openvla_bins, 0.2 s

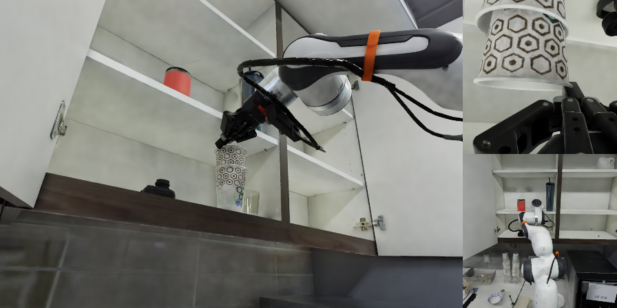R -28 -27 680, -70 64 32, -60 -29 -75, 2. Camera 542, 4 -92 40

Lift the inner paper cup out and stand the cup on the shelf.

133 114 129 140 131 138 0
